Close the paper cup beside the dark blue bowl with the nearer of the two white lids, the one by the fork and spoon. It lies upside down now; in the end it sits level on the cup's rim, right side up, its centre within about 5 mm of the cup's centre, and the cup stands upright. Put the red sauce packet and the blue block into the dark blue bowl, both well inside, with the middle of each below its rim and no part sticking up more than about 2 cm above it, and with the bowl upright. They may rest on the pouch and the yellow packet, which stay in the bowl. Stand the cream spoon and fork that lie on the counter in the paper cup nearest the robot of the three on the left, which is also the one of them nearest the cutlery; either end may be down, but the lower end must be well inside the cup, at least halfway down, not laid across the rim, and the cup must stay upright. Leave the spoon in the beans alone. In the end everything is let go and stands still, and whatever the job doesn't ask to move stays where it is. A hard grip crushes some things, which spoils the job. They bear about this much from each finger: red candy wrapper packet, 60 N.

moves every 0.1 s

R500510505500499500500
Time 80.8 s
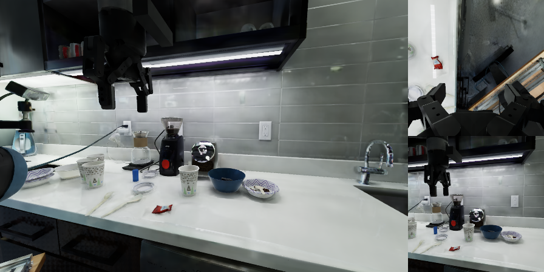C505 R463498319500600501481501402085

R500520511500497500500
R499543523500494500500
R499562533500491500500
R498581542500488500500
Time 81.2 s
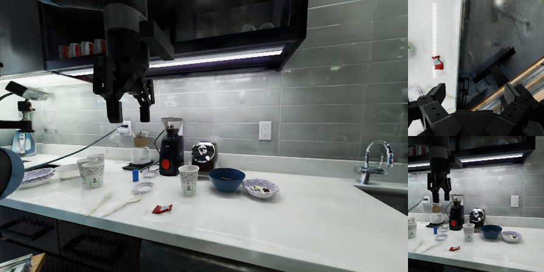C505 R464506323500600501485501401085

R497594549499486500500
R497600555499485501500
R496602559499485501500
R495600566499485501500
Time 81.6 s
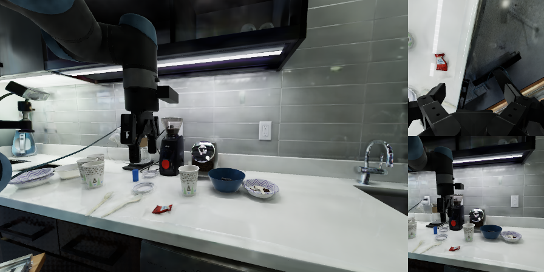C505 R464528336500600501497501400085

R494597571499485501500
R494589575499485500500
R494581576499485500500
R494566565499488500500
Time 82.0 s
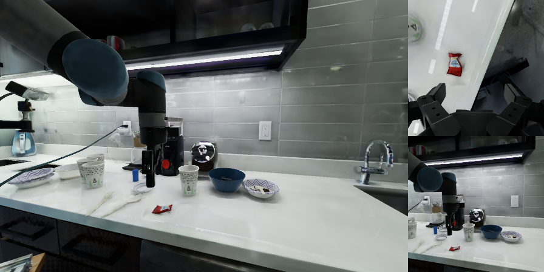C505 R464549354500600500510500400085

R495552554499490500500
R496535536500494500500
R497522522500496500500
R498512512
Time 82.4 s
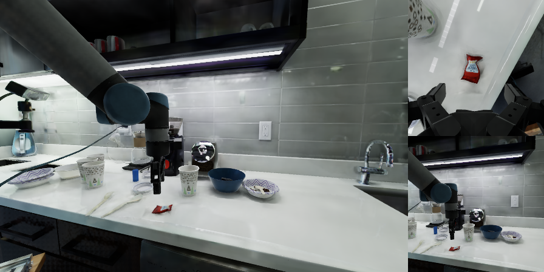C505 R463559364500600500516500401085

R498507506
R499504503
R499502501
hold
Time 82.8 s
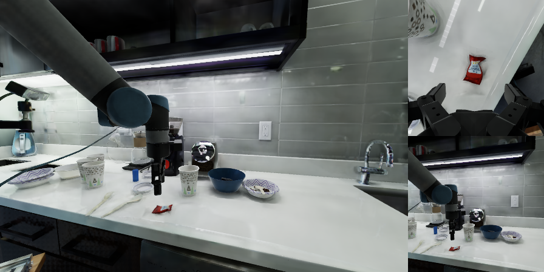C505 R463560365500600500517500401085

hold
hold
hold
R503507500500504501465
R508514500500507501465
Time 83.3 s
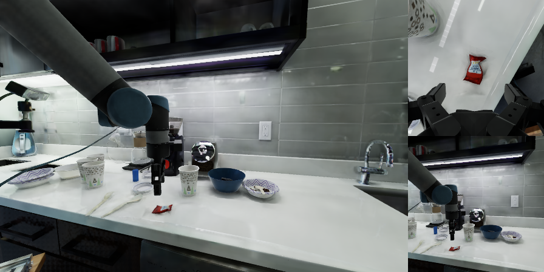C505 R463561365500600500516500401085

R514527501500513501465
R520537502500517500466
R519541502500516500480
R516542501500513500494
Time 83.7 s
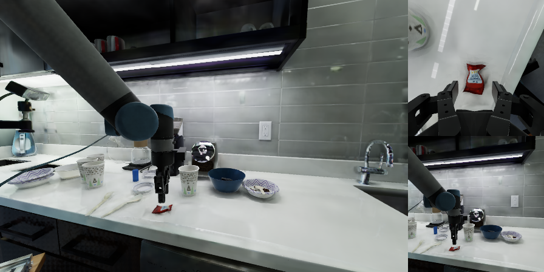C505 R467568366500600500505500400050

R511538500500508500500
R507534500500505500500
R504524499
R502516499
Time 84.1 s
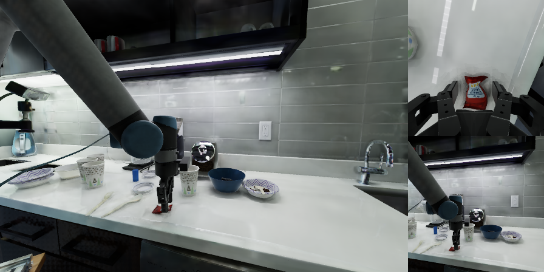C505 R469576366500600500499500400050

R501509498
R500505498
R500503498
R500502498
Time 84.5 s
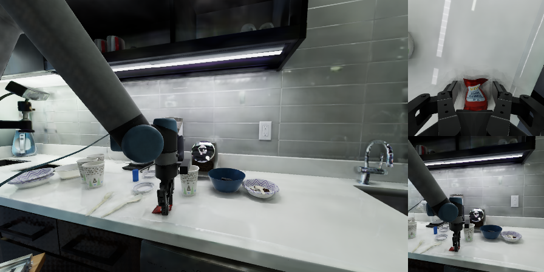C505 R469578366500600500499500400050

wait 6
R500500501
R500501501
hold
R500502501
R500502501
R500502501
R500503501
R500503501
R500500500
hold
R500499500
R499498499
R499498499
R499497499
R499497499
R500497499
R500497499
R500497500
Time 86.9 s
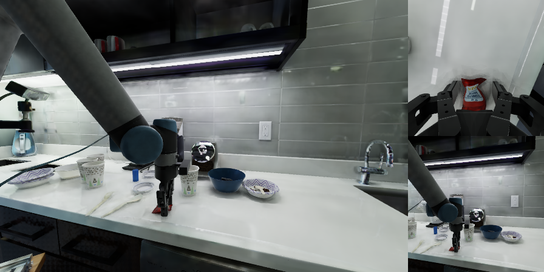C505 R469578365499600500499500400050

R500497500
R500498500
hold
hold
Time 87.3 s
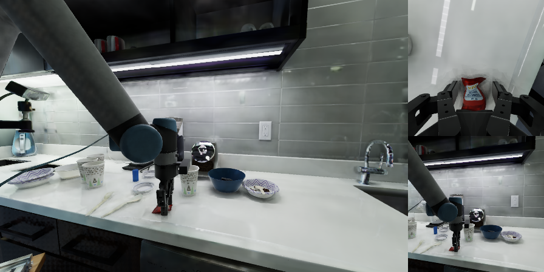C505 R469578365500600500499500400050

hold
hold
R500500500500500500460
R500500500500500500460
R500500500500500500460
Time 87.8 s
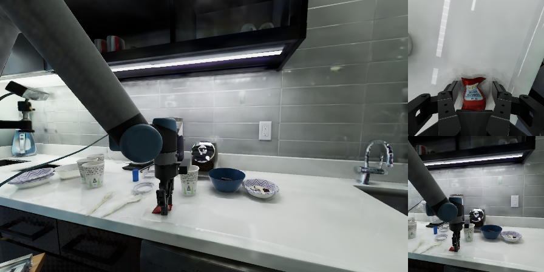C505 R469577365500600500499500400042

R500500500500500500460
R500500500500500500465
R500500500500500500474
R500500500500500500474
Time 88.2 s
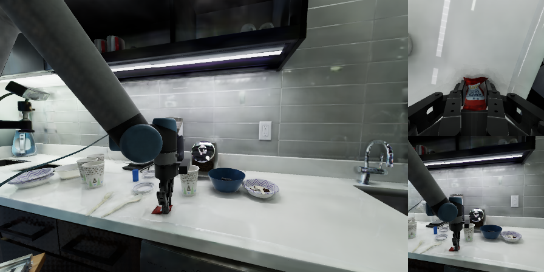C505 R469577365500600500499500400026

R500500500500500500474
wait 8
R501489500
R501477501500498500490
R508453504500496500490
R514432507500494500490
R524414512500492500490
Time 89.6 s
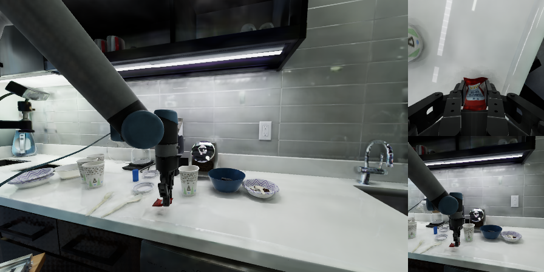C505 R470569366499600500501500400026

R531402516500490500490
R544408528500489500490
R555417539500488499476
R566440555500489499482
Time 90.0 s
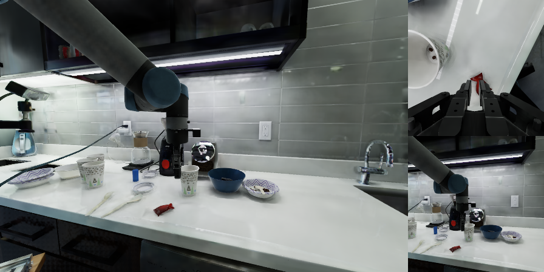C505 R478549370499600500509500400013

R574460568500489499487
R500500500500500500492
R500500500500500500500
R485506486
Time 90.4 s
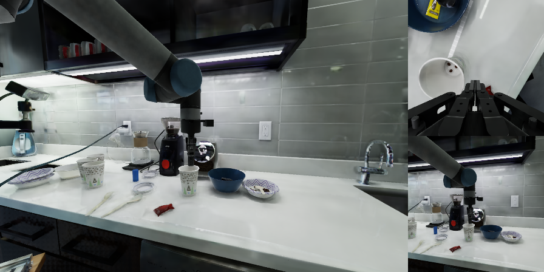C505 R488542379500600500514500401001

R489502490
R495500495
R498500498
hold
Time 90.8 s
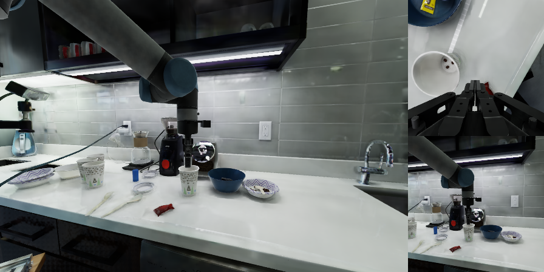C505 R486542377500600500514500401001

hold
hold
hold
R501497501501509499540
R501495501503517499540
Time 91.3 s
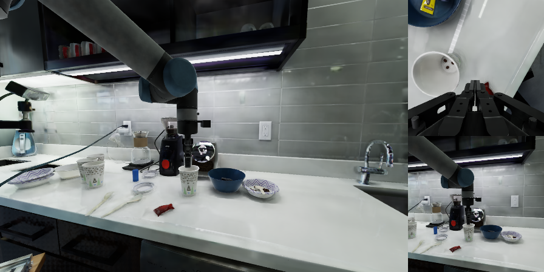C505 R486542377500600500512500401001

R502491501506535497540
R503488502508550496540
R503485502510561495540
R503484502511568495540
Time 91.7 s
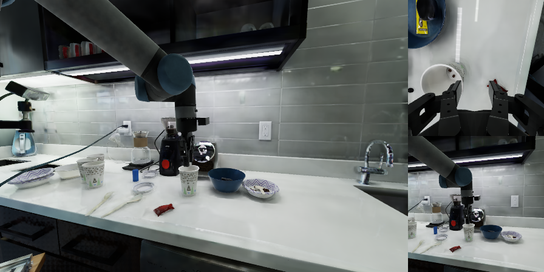C505 R487539377504600505476506403041

R503485502510560495539
R503487502508551496538
R502491501506535497525
R501495501504521499511
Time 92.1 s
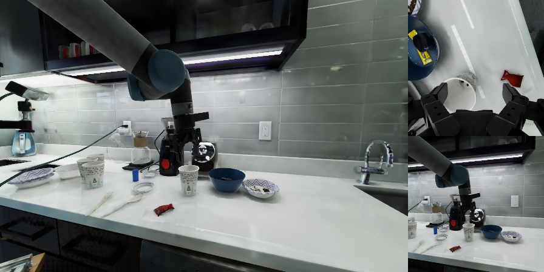C505 R487536378511599509437514424080

R500497501502511499500
R500499500501505500500
hold
hold
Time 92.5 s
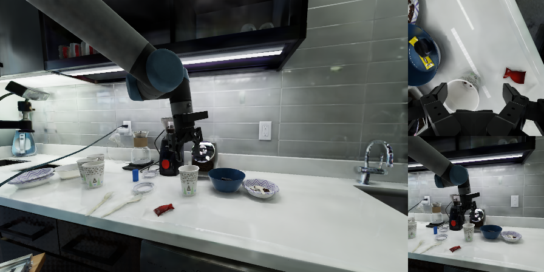C505 R488536378512599510432516429080

hold
hold
R492504496499502501500
R485508492499503502500
R472520485498507503500
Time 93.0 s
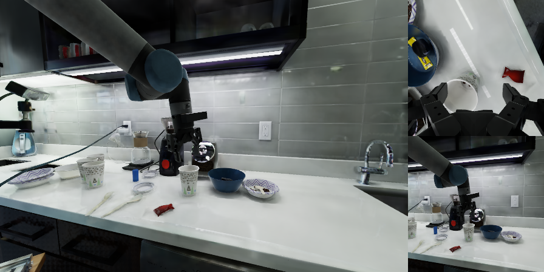C505 R486536377512599509431515430080

R461532480497510505500
R454549476496514507500
R451563474494518508500
R455570476494519509500
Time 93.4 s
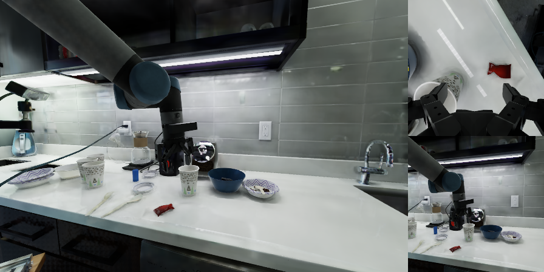C505 R478545372508599506424510436080

R459572478494518508500
R468562482495515507500
R475552486496512506500
R483535491497508504500
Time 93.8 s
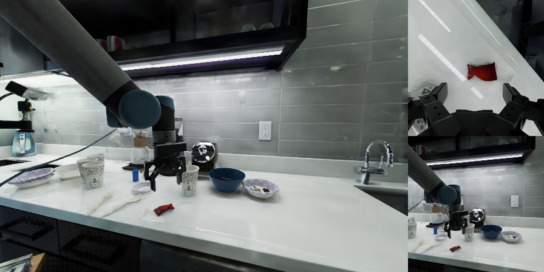C505 R468561367502600501415502448080

R490523494498504503500
R494513497
R497508498
R498505499
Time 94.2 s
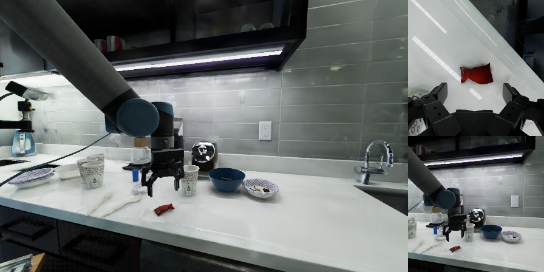C505 R466565366500600500413500450080

R499504500
R499503500
hold
hold
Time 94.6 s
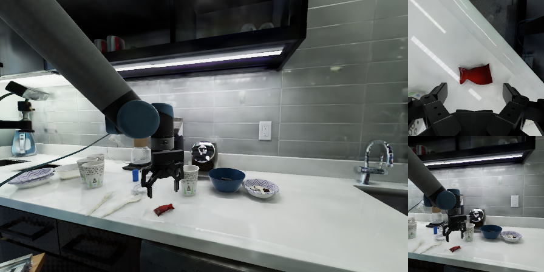C505 R466566366500600500413500450080

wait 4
R501507500500496499500
R501515499501492499500
R501524498500490499500
R500531498500490500500
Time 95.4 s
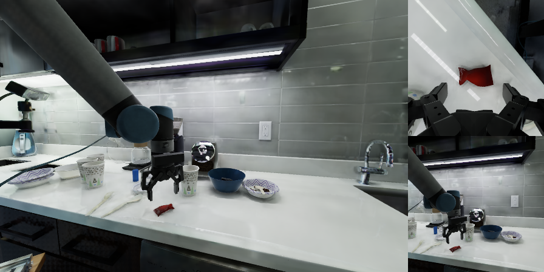C505 R466569366500600500416500446080

R500532498500493500500
R500531498500495500500
R501524498
R501518499
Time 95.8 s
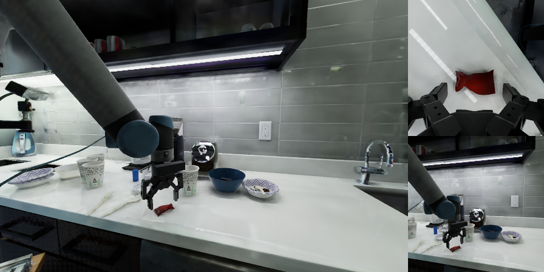C505 R466576366500600500419500441080

R501512499
R501508499
R500505499
R500503499
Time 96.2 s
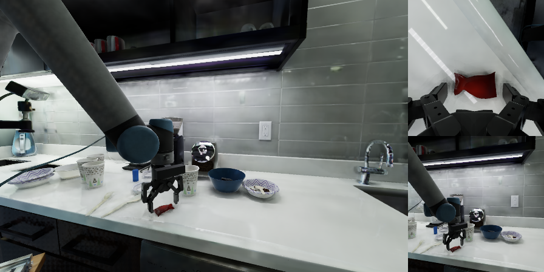C505 R466578366500600500419500441080

R500502499
hold
hold
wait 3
R500500500500500500471
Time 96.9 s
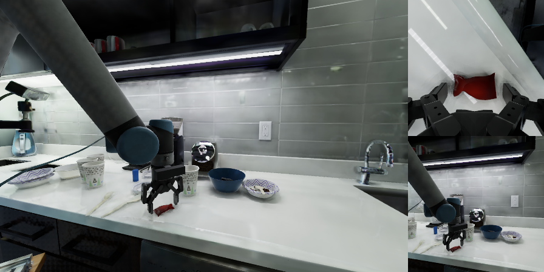C505 R466579366500600500419500441080

R500500500500500500471
R500500500500500500471
hold
R500500500500500500486
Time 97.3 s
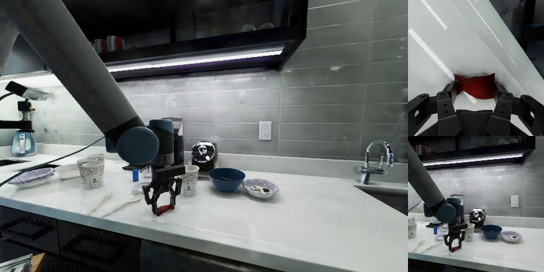C505 R466579366500600500419500441051

hold
hold
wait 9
R500499500500500500522
R500499500500500500522
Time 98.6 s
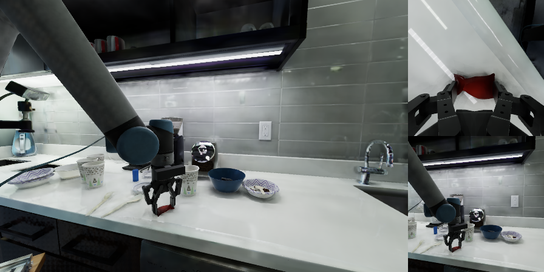C505 R466579366500600500419500441051

R500499500500500500522
R500499500500500500521
R500499500500500500507
hold
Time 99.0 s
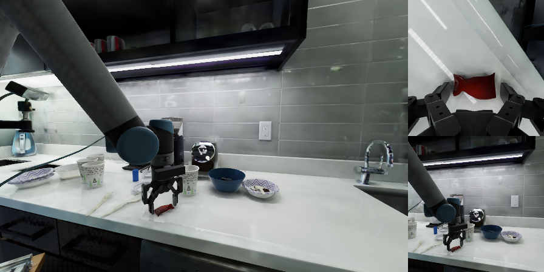C505 R466579366500600500419500441073

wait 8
R500501500
R500503501
R500503501
R500503501
R499503500
R499502500
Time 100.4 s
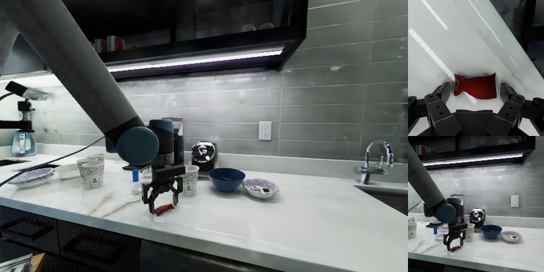C505 R466579366500600500419500441073

R499502500
hold
hold
hold
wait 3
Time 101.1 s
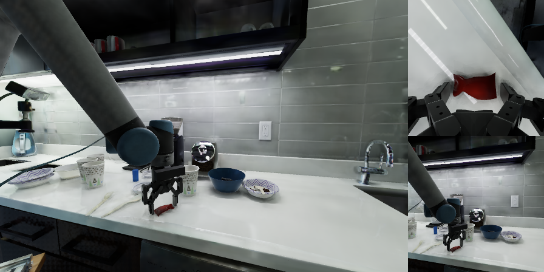C505 R466579366500600500419500441073

R500500500500500500486
R500500500500500500486
R500500500500500500486
hold
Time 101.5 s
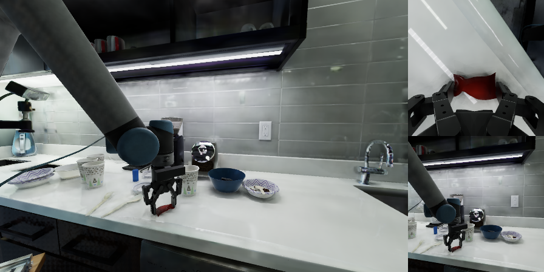C505 R466579366500600500419500441059

hold
R498497497
R498497498
R499497498
R499497498
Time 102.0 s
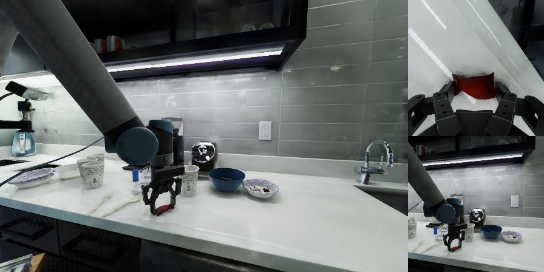C505 R465579366500600500419500441059

R500498499
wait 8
R500501500
R500502500
hold
hold
R500502500
R499502500
R499502500
hold
hold
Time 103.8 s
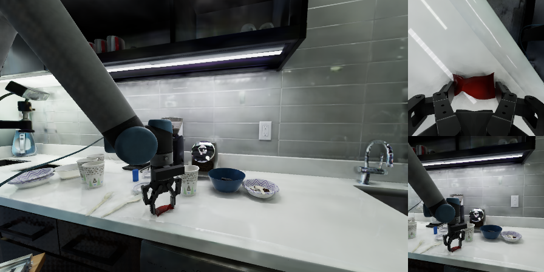C505 R465579365500600500419500441059

hold
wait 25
R501500500500500500495
R501500500500500500495
R501500500500500500495
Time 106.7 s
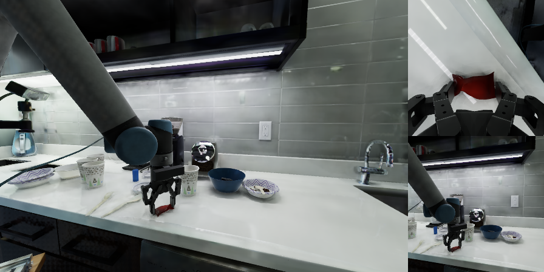C505 R465579365500600500419500441059

hold
hold
hold
hold
hold
hold
hold
hold
hold
hold
hold
hold
R499500500
R499499500
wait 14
R500492500
R500485500
